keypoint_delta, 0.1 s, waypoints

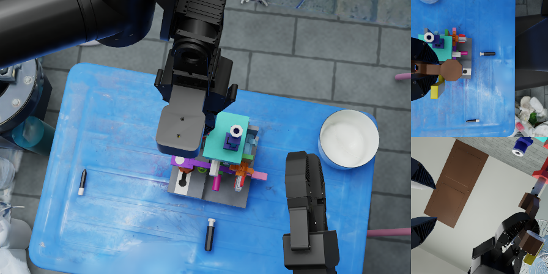R 133 746 124, -6 -5 100, -46 -88 -7, 38. L -17 780 183, -5 97 -24, -98 0 20, 12. Camera 1089, 0 98 21, 100 0 0

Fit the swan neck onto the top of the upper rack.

R499500499502506501499497501 L500514500512500497489500502
